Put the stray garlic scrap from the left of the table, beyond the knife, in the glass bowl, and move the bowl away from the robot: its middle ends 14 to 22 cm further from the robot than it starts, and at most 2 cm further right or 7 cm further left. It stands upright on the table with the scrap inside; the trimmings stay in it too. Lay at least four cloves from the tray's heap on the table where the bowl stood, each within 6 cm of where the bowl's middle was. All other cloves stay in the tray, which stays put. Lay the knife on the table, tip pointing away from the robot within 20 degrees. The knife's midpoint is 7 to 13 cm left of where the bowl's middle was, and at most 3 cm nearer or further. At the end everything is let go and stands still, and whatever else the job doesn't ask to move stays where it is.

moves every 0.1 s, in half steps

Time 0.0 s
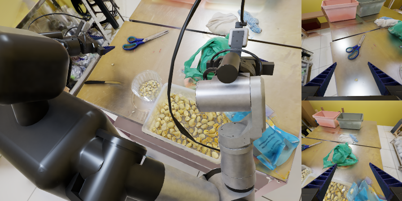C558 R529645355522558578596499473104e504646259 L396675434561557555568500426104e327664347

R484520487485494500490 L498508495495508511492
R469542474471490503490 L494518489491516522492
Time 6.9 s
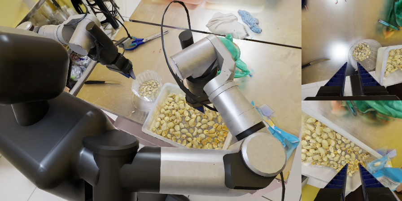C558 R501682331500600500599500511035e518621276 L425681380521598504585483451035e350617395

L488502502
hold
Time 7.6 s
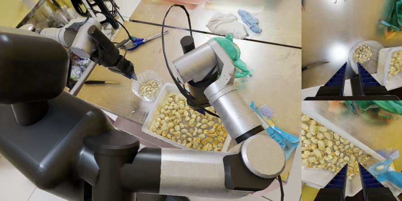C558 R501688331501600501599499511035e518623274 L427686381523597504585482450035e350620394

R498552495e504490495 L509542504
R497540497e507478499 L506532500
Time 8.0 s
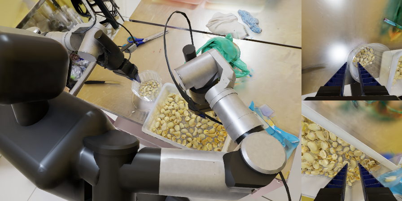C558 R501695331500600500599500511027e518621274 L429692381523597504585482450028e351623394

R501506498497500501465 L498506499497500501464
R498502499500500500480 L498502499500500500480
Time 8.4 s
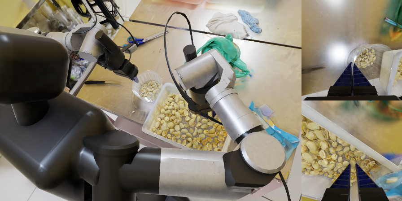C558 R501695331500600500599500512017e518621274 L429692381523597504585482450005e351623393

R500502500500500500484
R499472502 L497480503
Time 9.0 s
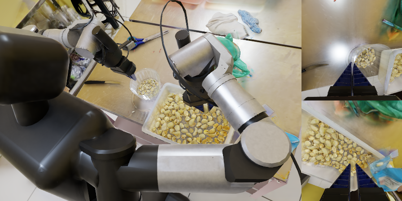C558 R498681332500600500599500511017e520613277 L428688381522598504585483450005e351621394

R500488504 L502496501
L504496502
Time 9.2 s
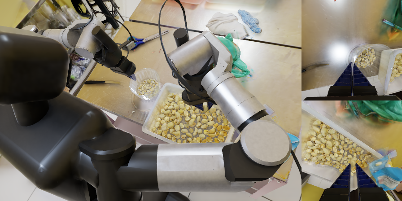C558 R498680332500600500599500512017e520612277 L427688381522598504585483450005e350620394

L504496500
L504496500
L502496501
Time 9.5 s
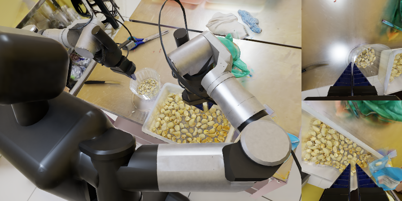C558 R498680332500600500599500512017e520612277 L428687381522597504585483450005e350620394

hold
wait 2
L512500522
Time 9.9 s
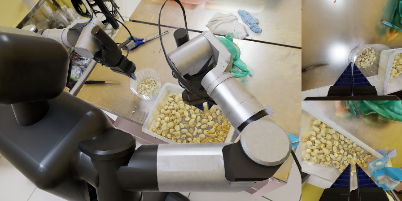C558 R498680332500600500599500512017e520612277 L428687382522597504585483450005e351620394

L525500545
R474500515500504500490 L538500572
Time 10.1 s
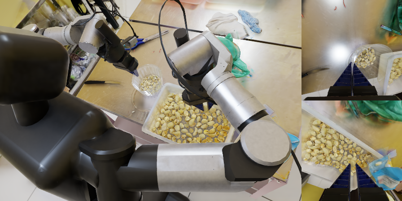C558 R497680333500600500599500511017e520612278 L431687388522597504584483449005e353620394

R449498529500508500490e495490550 L545502585
R415498549502510501490e486494581 L548502595
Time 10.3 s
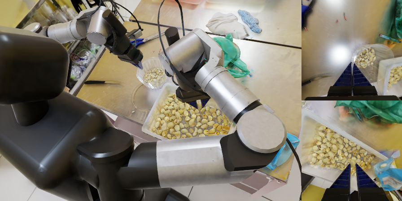C558 R491680337500600500600500506017e519612285 L436687397522597504584483449005e358620394

R400496560500514500490 L546502594
R387496566499514502490 L543502589
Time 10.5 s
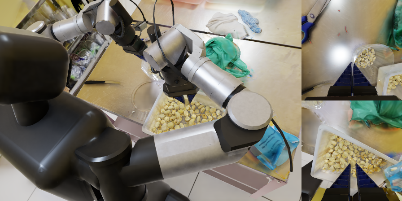C558 R480680343500600500600500500017e515614296 L441687406523597504584483449005e364619394

R391494566500516500490 L539504583e567504489
R391496566500514500490e442486604 L529514562e555508488
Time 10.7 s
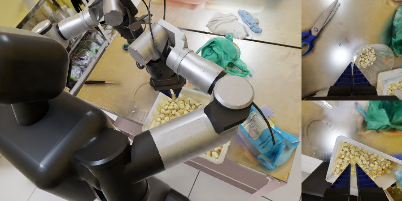C558 R468679350500600499600500493017e509615307 L445688414523597504584483449005e370620393

R391496566500514500490e436476599 L519520542
R399508562501516498490 L507522525
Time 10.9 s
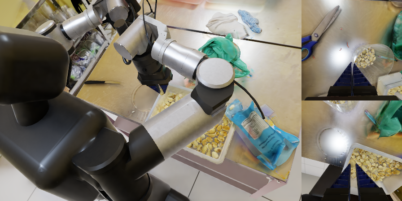C558 R457679357500600500599500487017e502613317 L448690418523597504585482450005e373620392

R400522559500518500490 L500524511
R426554543500518500490 L497516503499498502526
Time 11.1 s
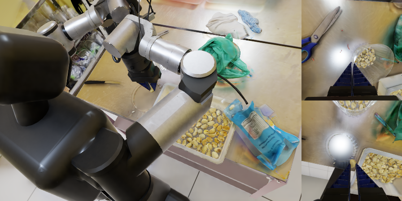C558 R447683363500600500598500480017e495615324 L448692418523597504585482450008e374621392

R449580529500518500490e458520528 L496508498499498502526
R472586510497516501490e476522512 L496504498499500502518
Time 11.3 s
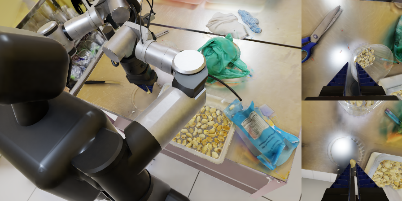C558 R443691365500600500597500474017e491617327 L448692418523597504585482451028e374621392

R490576504500510500490 L496504498
R494558498 L496504500
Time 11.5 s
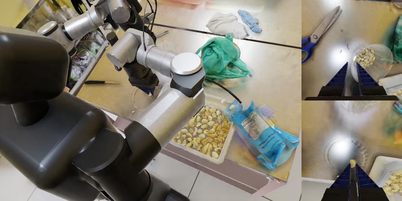C558 R443699366500600500596500471017e490620327 L448692419523597504585482450030e374621392

R493538495 L496506500
R496518500500500500514 L496504498
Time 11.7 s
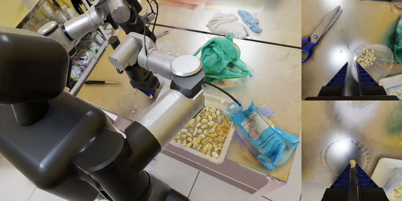C558 R443702366501600500596500470018e490621326 L448692419523597504585482451030e374621392

R496506500500500500514 L496504498
R496502500499500502511
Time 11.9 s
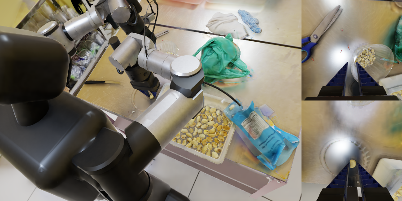C558 R443702366501600500596499470029e489622326 L448692418522597504585482451030e375621392

R494500500
R494500500
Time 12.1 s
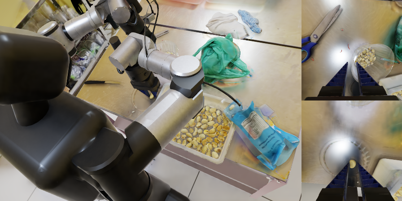C558 R443702366500600500596499470030e489622326 L448692418522597504585483450030e374621392

R494500500
R496500500
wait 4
L494464500
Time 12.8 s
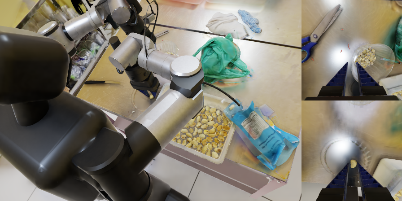C558 R442702366500600500596500470030e489622327 L447691418522598504585483450030e374620392

L486430498
L466426499500506500500
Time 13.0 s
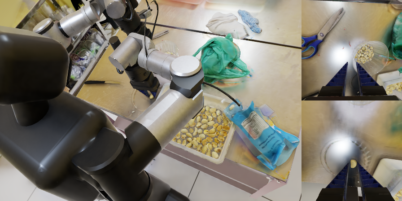C558 R442702366500600500596500470030e489622327 L444684418521598503585483450030e371617393

L443446496501514503500
L404480497501524507500
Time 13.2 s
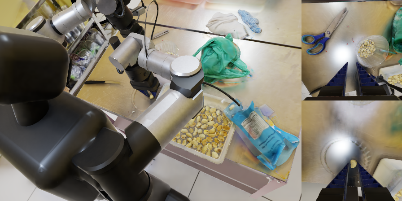C558 R442702366500600500596500470030e489622327 L436680418520598502581485444030e364615395

L376504492501532509500
R500474496 L363518487500532511500
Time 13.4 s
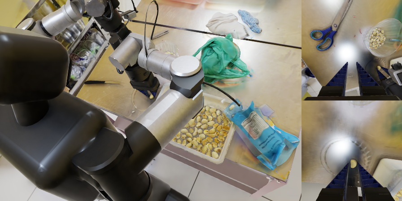C558 R442701365500600499596500470030e489621327 L422681417516599500574488434030e353615395

R499446493 L369520481500534511500
R510416491 L380524472503548510500
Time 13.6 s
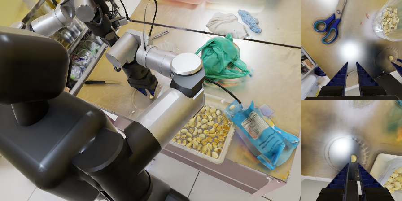C558 R442695364499600499595500470030e491618327 L408683415512599498564491423030e342614394

R519400486 L390526463505560509500
R550422479 L398530454503564508507
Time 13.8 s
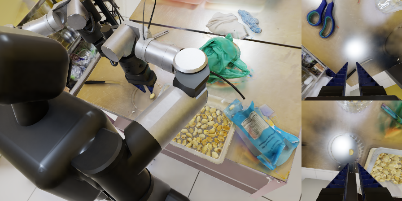C558 R445685362499600499596500470030e494613325 L396686411508600498544495410031e333612392

R576450473e562452454 L400532448504564506507
R599486465e569466437 L401534446504564506507
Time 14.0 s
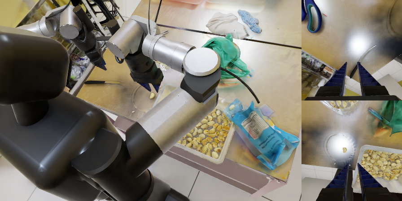C558 R453681359499600500596501471030e501609319 L385690406505600498521497402037e324610388

R607508466 L399534446505564509500
R588518465 L417528455504552506500
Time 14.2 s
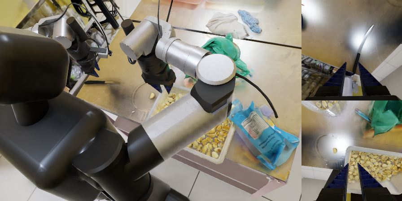C558 R464682356500600500596500471030e507608312 L375693401502600499498499400039e317606384

R566514475 L435522463502542505500
R533506488 L466512482501522503500
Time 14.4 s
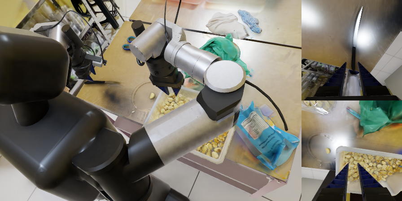C558 R469683353500600499596500471030e510608308 L370695398500600500485500401039e313603381

R512502496 L490504492
hold
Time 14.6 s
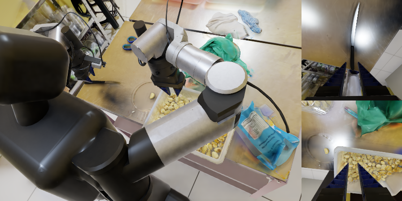C558 R470683353500600499596500470030e510608308 L369695397500600500484500401039e313603381

hold
hold
R508524501 L504520500
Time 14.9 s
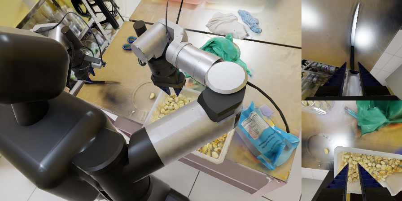C558 R470684354500600500596500471030e510609308 L369696397500600500484500401039e313603381

R513550501 L504540500
R509550495 L500540496
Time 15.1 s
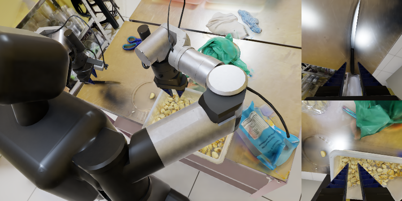C558 R472689354500600500596500470030e510611307 L370700397501600500483500401039e314606381

R502538496 L498530499
R500520500501500498470 L499516502500498500461
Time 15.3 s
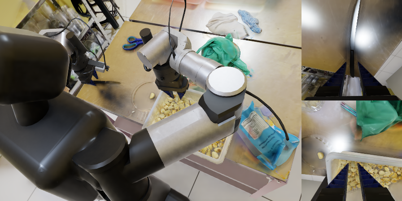C558 R472692354500600500595500470023e510612307 L369703397501600500484500401032e314607382

R501508498500500500470 L499506502500498500461
R499500497500500500485 L499502502502498501476
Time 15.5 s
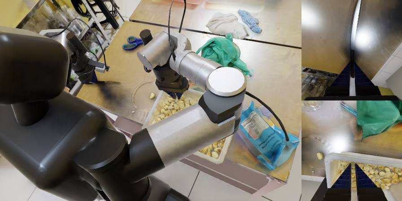C558 R472693354500600501596500470013e510613307 L369703397501600500484500401014e314607382

R501500498498500499487 L499502502502500501487
R501500498498500499487 L500500500500500500487
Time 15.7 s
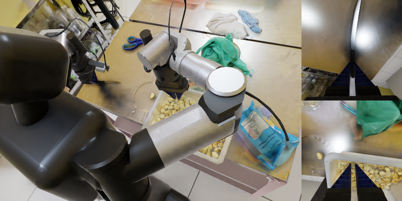C558 R472693354500600500595500470013e510613307 L369703397500600500484500401014e314608382

R501500498500500500487 L501500498500500500487
R498476499 L501488498
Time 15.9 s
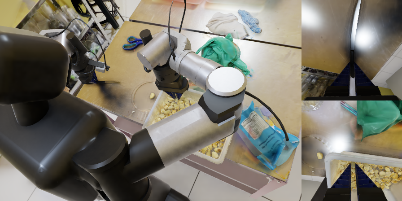C558 R471692353500600500596500470013e510612307 L369703397500600500484500401014e314607382

R500452500 L500474500
R491438511 L500462504
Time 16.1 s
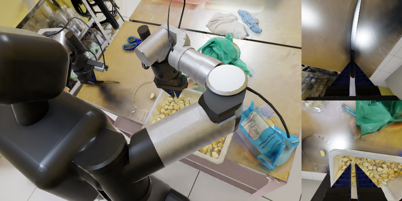C558 R471687353500600500595500470013e510609307 L369700396500600499485499401014e313605381

R483436515 L504458506
R487462512 L504474506
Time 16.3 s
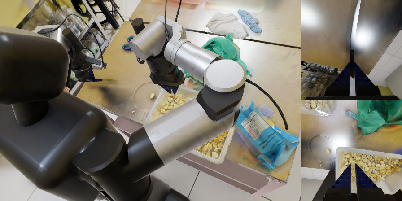C558 R469681355500600500596500470013e510607309 L369697396500600500485500401014e313604381

R496488505 L504490506
L501496503
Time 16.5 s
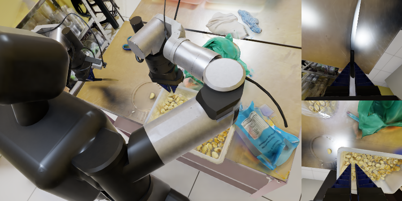C558 R469680355500600500596500470013e510606309 L369696397500600500485500401014e313603381

L501496503
L501496503
L502498501
L502498501
hold
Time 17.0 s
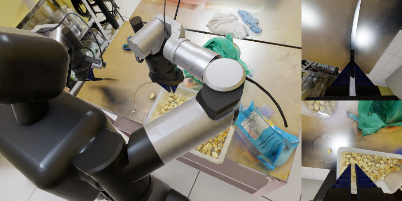C558 R469680355500600500596500470013e510606309 L369696397500600500484500401014e313603381

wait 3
L518500492500486500490
L534500486500472500490
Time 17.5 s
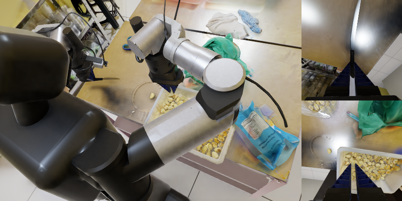C558 R469680355500600500596500470013e510606309 L372696396500600500493500400014e315605382

L557498476500458500490
L570498470500446500490
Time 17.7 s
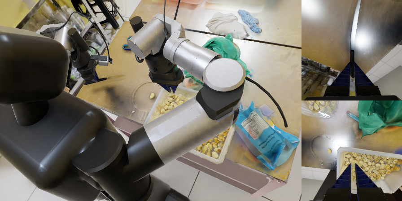C558 R469680355500600500596500470013e510606309 L378695393500600500512500401014e319609385

Re499484502 L581500466499444497490
Re499480502 L576500466500444500490
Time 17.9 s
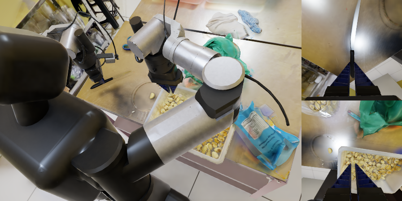C558 R469680355500600500596500471013e509605309 L387695389500600500534500406014e326615388

R506500502 L576500468500444500490
L576500468500444500490
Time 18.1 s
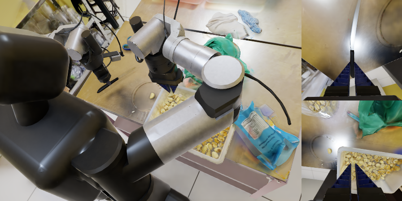C558 R469680355500600500596500471013e509605309 L395695386501600500554500416014e333619390

L574500468500442500490
L576500466500442500490
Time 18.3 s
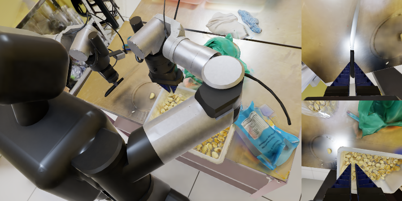C558 R469680355500600500596500471013e509604309 L403695382501600500572500431014e341623392

L565506473500446500490
L555510477500452500490
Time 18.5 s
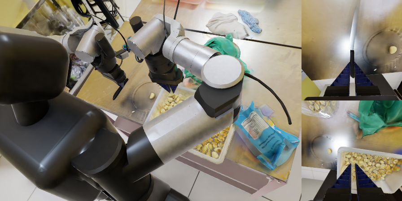C558 R469680355500600500596500471013e509604309 L410695379501600501585500447014e347626392

L535526484499472502490e537500504
Re499486502 L522538489499492502490e524496504
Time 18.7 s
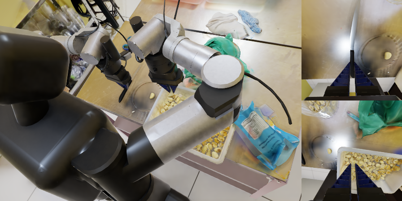C558 R469680355500600500596500471013e509604309 L413698378501600500589500454014e351627392

Re499486502 L505536498
L501528498
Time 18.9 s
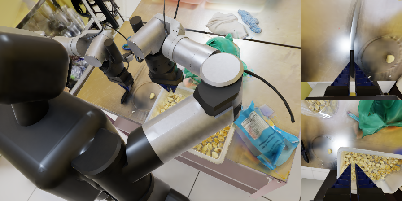C558 R469680355500600500596500471013e509603309 L414701378500600501589500454014e352627392

L496516498500498500525
L496508498500500500525
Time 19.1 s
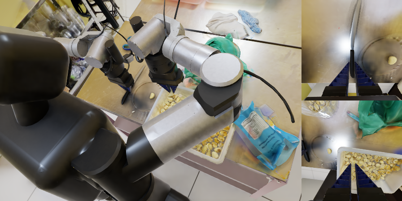C558 R469680355500600500596500470013e509603309 L414702378500600501589500455027e352628392

L498504499500500500518
hold
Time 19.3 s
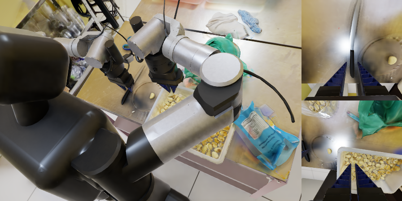C558 R469680355500600500596500471013e509603309 L414702378501600501589500455037e352628392

hold
hold
